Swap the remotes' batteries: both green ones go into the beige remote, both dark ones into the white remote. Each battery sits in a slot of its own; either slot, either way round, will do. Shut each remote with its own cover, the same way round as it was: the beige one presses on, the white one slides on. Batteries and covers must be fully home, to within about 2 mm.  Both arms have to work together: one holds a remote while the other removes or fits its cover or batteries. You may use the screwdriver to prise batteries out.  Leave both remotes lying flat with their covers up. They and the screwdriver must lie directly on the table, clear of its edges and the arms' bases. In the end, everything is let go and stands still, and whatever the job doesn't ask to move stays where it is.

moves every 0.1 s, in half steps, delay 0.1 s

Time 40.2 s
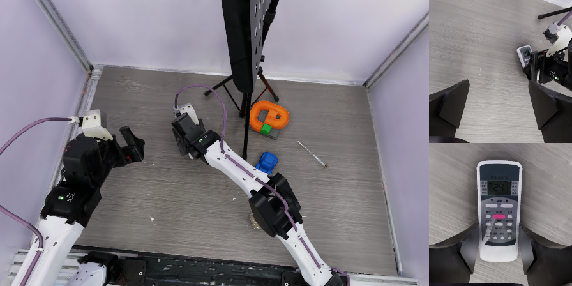C567 R480723345477581554592500539054 L438674324509547588596473504087

R547414478510498502490
R539420487514498502490
R528432491526490501490 L520510502489510494500
R515450495539480499490 L542520501478518488500
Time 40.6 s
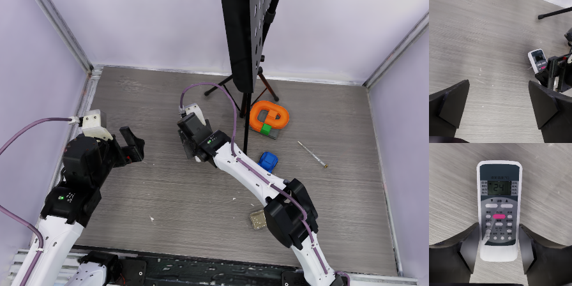C567 R487712339477581554591499540054 L439674324509548587596473504087

R518468491548474494490 L559528500469526482500
R516460501556472496490 L570530496463530479500
R503440509565470499490 L573528487460530475500
R496426513570470504490 L575528481458530472500
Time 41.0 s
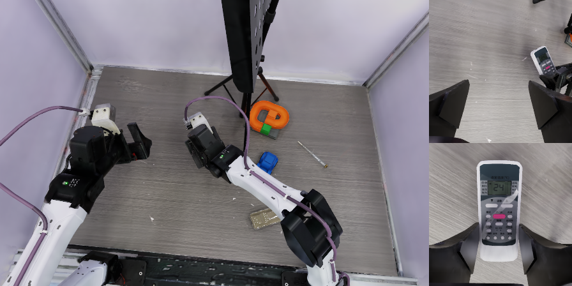C567 R494711332474576560586490551054 L444678326519558579595469499087

R498422514572470505490 L576526475457528470500
R498424510570472504490 L576524471455528468500
R501426508571472502490 L577520467453526467500
R501426504569472502490 L575516465453526467500
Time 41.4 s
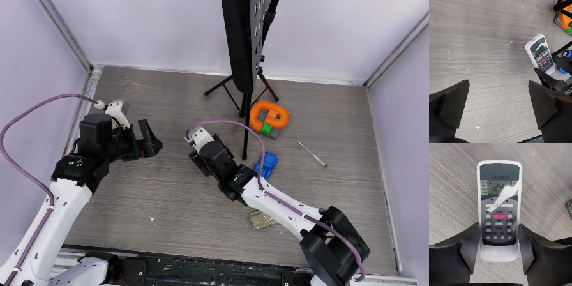C567 R497706328464561570576476560054 L452682325535568565590458496087

R502426500569472502490 L574512462451524467500
R503424496568472504490 L572508460451524465500
R503422494568470504490 L571504458449522465500
R504422491568470506490 L569500455449520465500
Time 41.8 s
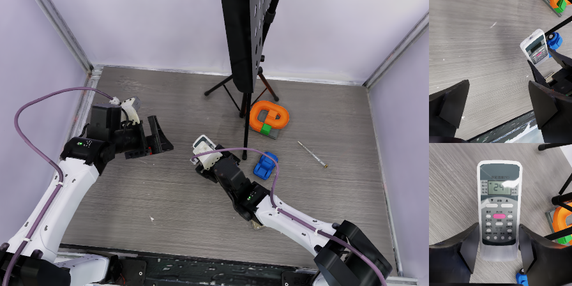C567 R501701324455545577566459563054 L461685324549574547584446497087

R500422486568468506490 L567494455447520464500
R501420482568468506490 L565490457447518464500
R502420478568466506490 L562486458448516462500
R504420476568466506490 L561484456446514462500
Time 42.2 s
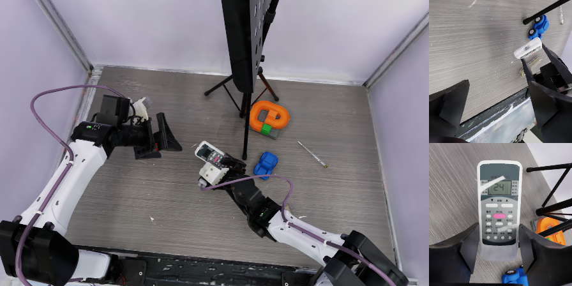C567 R504698319444530577554443561054 L468685322562573528576435504087

R505420472568466506490 L558478458444514462500
R509420471568468508490 L556474459444512462500
R503426482555476510490 L543474463457510470500
R497432491543484512490 L541472465455508470500
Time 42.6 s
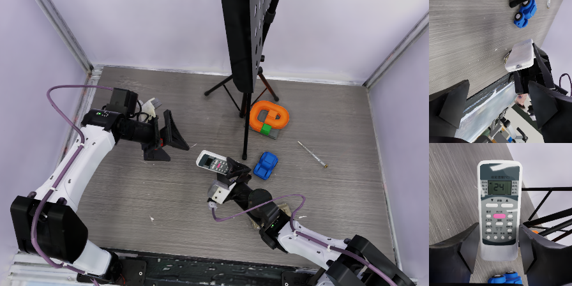C567 R506694313432515572543429556054 L474685320572568511567427515087

R494438501532492512490 L542468467453508469500
R496450501525496510490 L537468474460506473500
R502464502519498509490 L535472474458506472500
R502470502515500509490 L532470471458504472500
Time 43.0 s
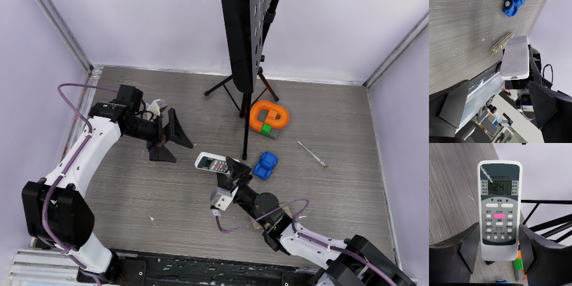C567 R505690312428507569541424550054 L478684319579562500560424524087

R504476503511502508490 L532466477458504472500
R501482504507502507490 L532466481458504472500
R500490502505502505490 L532466481458504474500
R500498502 L529464483458504472500
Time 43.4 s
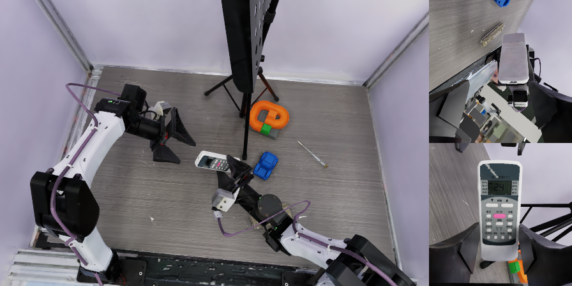C567 R505686312428500569544423546054 L481682320584554492554422533087

R500506502 L528466481460502475500
R500512502 L522468480467502480500
R500514500 L516472478474502485500
R500512500 L514472480480502488500
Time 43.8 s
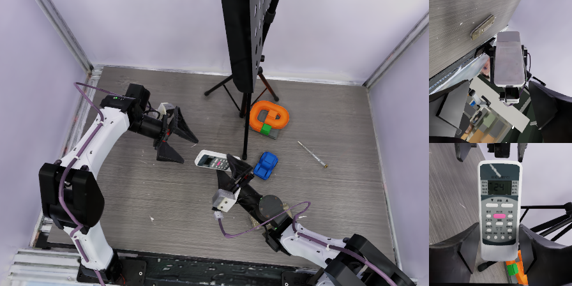C567 R505685313428498569545423545054 L483681320587548487549423541087

R500508500 L513476484482502489500
R500508500 L513478484484502489500
R500508500 L511482486485502491500
R502506500 L506486489489500494500
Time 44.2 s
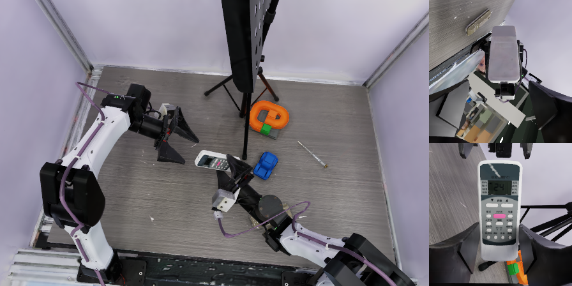C567 R505686313428499569545423545054 L484679319588545484547423544087

R502504500 L503492494493500495500
R502504500
R502504500
L498504502
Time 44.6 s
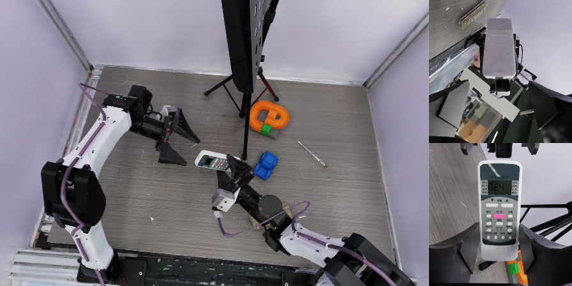C567 R505686313428499569544423545054 L485677317589541482544424547087

L498504502
L498504502
L498504502
L498504502
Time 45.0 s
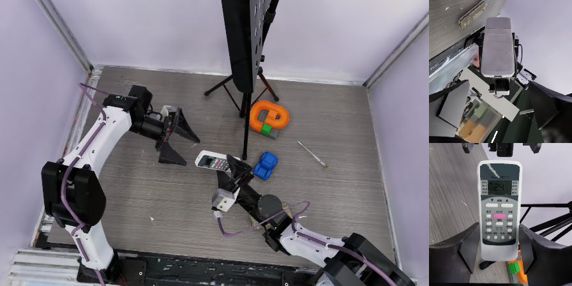C567 R506687313428500569544423546054 L485677317590541482544424547087

L498504502
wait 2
L508508499
L521514496
L530520493
L539522489
L541516489
L540510493506498501500
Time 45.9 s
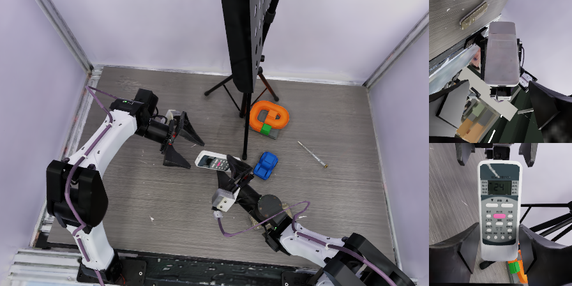C567 R506687313428500569544423546054 L488681316589541480545426549087

L536506494508498501500
L535500496510496500500
L531494497512498500500
L527490497512498500500
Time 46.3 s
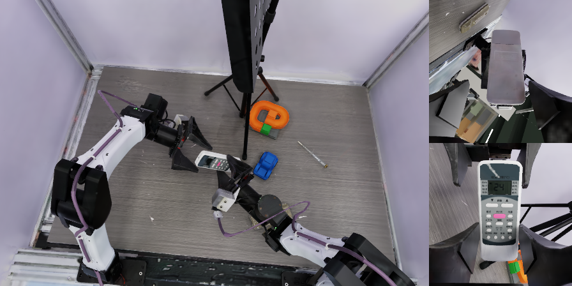C567 R506687313428500569544423546054 L494685315589540479545427551087

L523488498512498500500
L521490498512498502500
L519492495510498502500
L519490495512498502500
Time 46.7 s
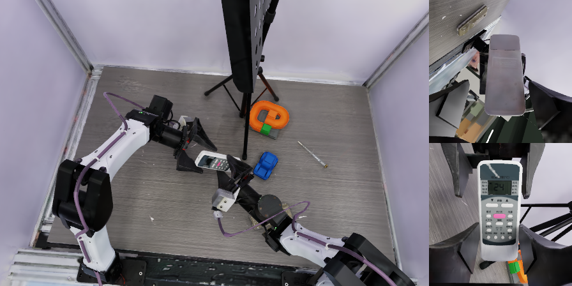C567 R506687313428500569544423546054 L497686315589540480544426551087

L515492495512498502500
L511490496512496502500
L506486499512496502500
L504484501511496504500
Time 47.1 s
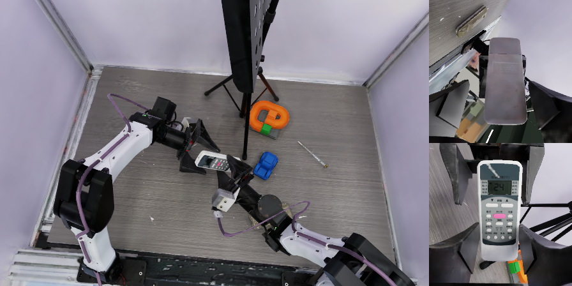C567 R506687313428500569544423546054 L499687314590540480544426551087

L502482500511498504500
L502484498511498504460
L502482498512498502460
L502482498512500502460
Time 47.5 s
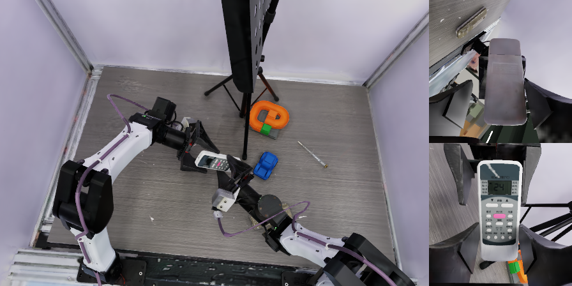C567 R505687312427500569543423546054 L499687314590540481544426551066

R503494505 L501492496508500501460
R503500505 L503498496504502501460
R503502505 L503500496502502500460
R503504505
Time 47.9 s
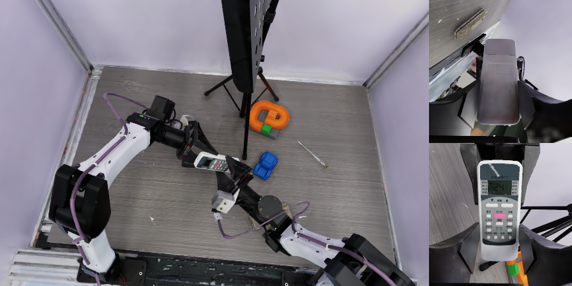C567 R505686312427499568543422545054 L499685315589542483544425549054

R503504505
R503504505
R503504505
R503504505
R503504505
R503502505
R503502505
R503502505
R503502505
R503502505
R501502504
R501502504
R501502504498502500527
R501502504498502500527
R501502504498500500526
R489496494502494500500 L493496507496496499490
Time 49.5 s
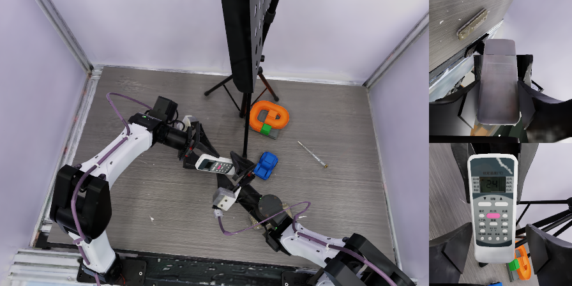C567 R507687314431501572546423545079 L501686312588543481547424545054

R478494486502488500500 L487496518494490499490
R478494484504488501500 L489496516494492499490
R482494487504488501500 L491496515494492499490
R498496477502490500500 L494496511496494497490
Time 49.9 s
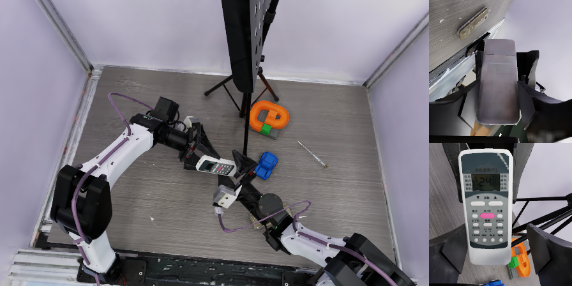C567 R508687314431501573546423544080 L500686313588543481547424545054

R512496468502492500500 L499496506
R528498458
R539500450
R545506451
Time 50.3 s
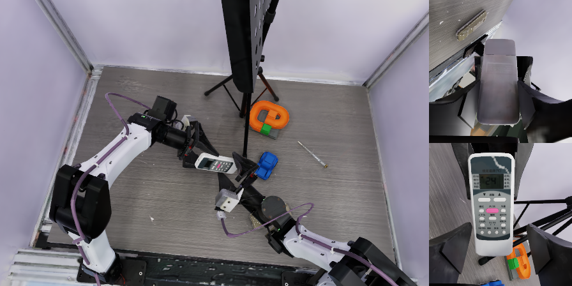C567 R509686311429499571546423545080 L500686314589543483545424547054

R545510453 L501496496
R541514463491510503500 L501496496
R536516470482522509500 L500496498
R534518480475532516500 L488496498514504499490
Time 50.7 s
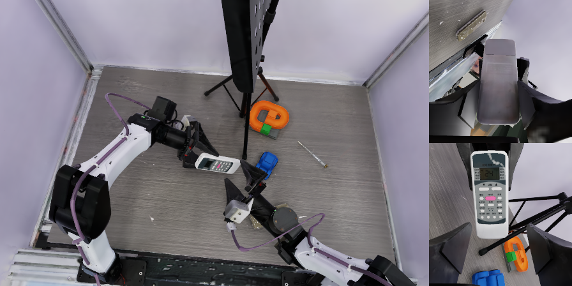C567 R513683305429497570547424544080 L500686314589543483545424547054

R541526485468542519500 L476496500529506499490
R554534493464548518500 L473500493543508499490
R560536496462552520500 L472508487551510501490
R561532499464554520500 L483520479557512502490
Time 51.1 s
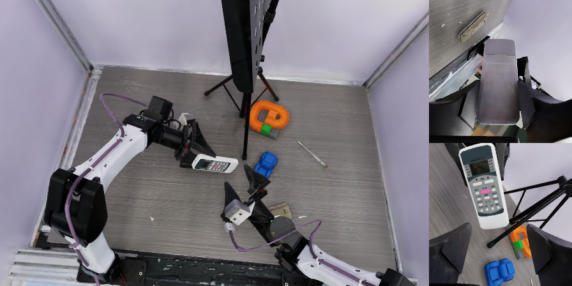C567 R515683302439498579561434545080 L497684313590542486544419538054

R559528500464554520500 L495532481560512505490
R557522502466554520500 L502540486564510505490
R555514502468554523500 L505540493566510506490
R553514499469554523500 L511538496566510506490
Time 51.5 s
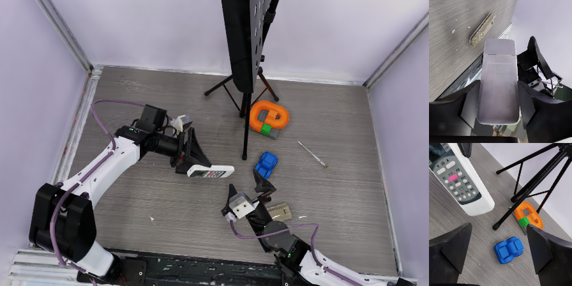C567 R520685302457506590576448540080 L495686308590543491544412516054

R553520497468554523500 L513536498568510506490
R556524496468554521500 L514538502568508504490
R556524496468554521500 L513538504568508504490
R558526494468554521500 L515538507568506504490
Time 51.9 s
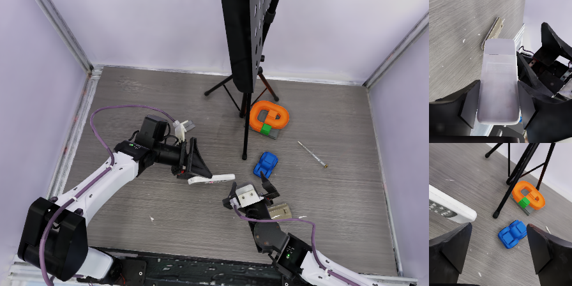C567 R524685302476515596589464528080 L495690303589545497544411491054

R560528494468554521500 L516534511570506504490
R558532492468554519500 L516534513570506504490
R558538492469554517500 L518530515571506502490
R556544492467552514500 L517532517571504502490
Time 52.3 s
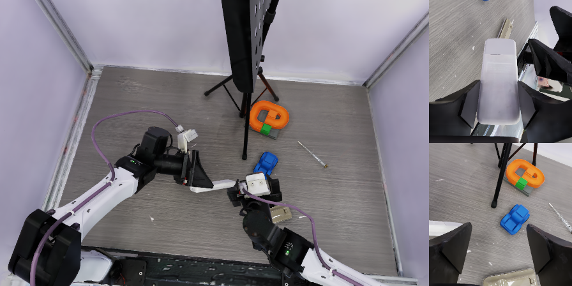C567 R528685302493526596597480513080 L497695300590544504543416466054

R556552494467552512500 L515532517571504502490
R556554496467554512500 L517528519573504503490
R550552495467554512500 L516524523573504501490
R542550493467552512500 L516524525575502501490
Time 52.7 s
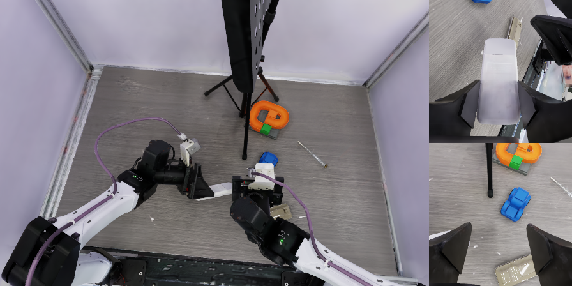C567 R530689303508540591600493495080 L498701297590542510540428444054

R538548493469552513500 L516524525575502499490
R532548490467550512460 L517522527575502499490
R529548487467548514460 L517518529576502497490
R525546486465548514460 L519514532576502497490
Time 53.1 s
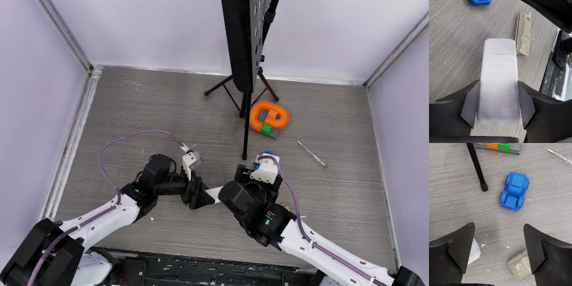C567 R531693305522554582596502473057 L499706294591539515536445424054

R523544484465548514460 L517516531574500497490
R520544481465548514462 L517520531573500499490
R518544479463546514478 L515524531571500498490
R519542475463546514500 L513530531567498498490
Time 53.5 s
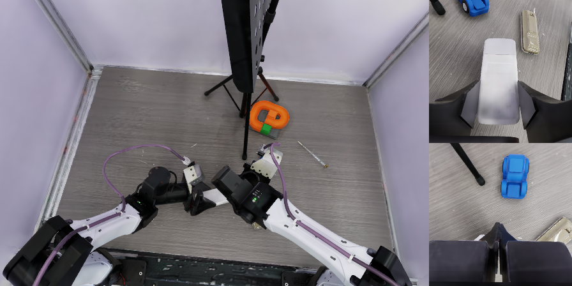C567 R530697306530567568588509453000 L500710293593532519530467410054

R516538477463546514500 L512530533565498497490
R515538474463546514500 L512534533551496497490
R513536474461546513500 L512536533540492495490
R512536470461544511500 L512522533531490495490
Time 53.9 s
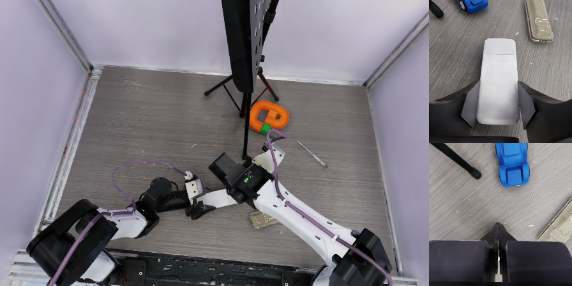C567 R527701307532579552575513435000 L500718293593529521526486404054

R510534469461544511500 L509514530525490496490
R510534467459544511500 L507502528521490498490
R510532467459544513500 L504508525516490499490
R502536466464536508500 L502516523512490502490
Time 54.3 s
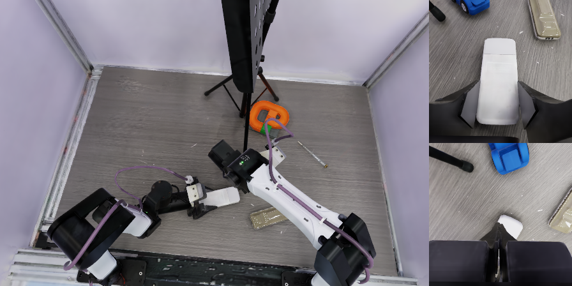C567 R524704308530589534558511420000 L501720294594525523525492404054

R494538462471526503500 L500520520509490504490
R491538462476516498500 L501518518508490503490
R496532465481510495500 L500512520509490504490
R498526467483506491500 L501514518508490503490
